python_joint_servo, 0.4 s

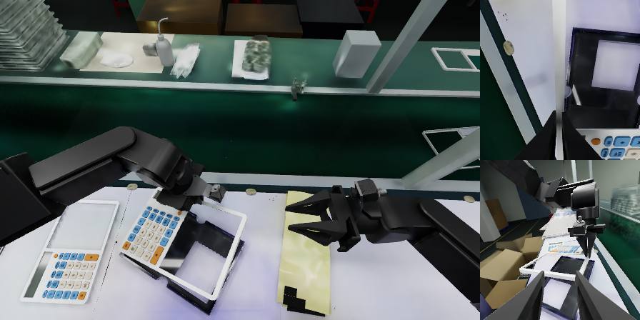R joints 3 40 26 -105 -42 60 3, 323 -76 270, 0 100 0, 99 0 -17, 33. L joints 35 -38 -62 102 42 -58 -67, 394 118 163, -8 -27 -96, -93 37 -3, 6. Torso joints 0. Base. Camera 220 23 651, 50 -1 -86, 0 -100 1
right.servo_j([0.050, 0.696, 0.462, -1.833, -0.726, 1.049, 0.056])
right.gripper.move(0.033)
left.servo_j([0.607, -0.671, -1.074, 1.785, 0.728, -1.013, -1.175])
left.gripper.move(0.006)
torso.move(0.000)
base.move(0.000, 0.000, 0.000)

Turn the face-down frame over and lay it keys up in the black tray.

right.gripper.move(0.034)
left.servo_j([0.636, -0.663, -1.257, 1.847, 0.671, -0.922, -1.371])
left.gripper.move(0.000)
